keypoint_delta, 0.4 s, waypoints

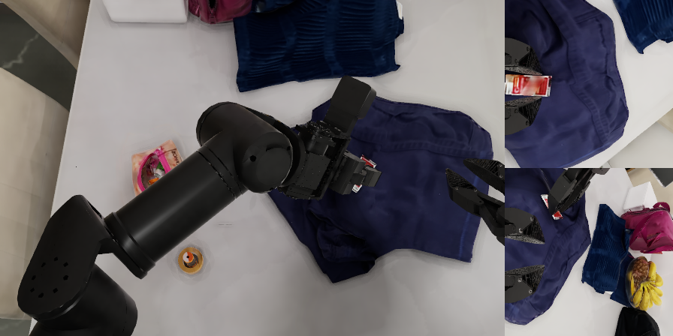R 322 789 263, -38 58 72, 89 1 46, 29. L 189 875 294, 50 83 26, 76 -28 -59, 29. Camera 958, 0 95 32, 100 0 0

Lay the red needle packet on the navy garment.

R500501500495499497503499501 L500500500512494490486504510
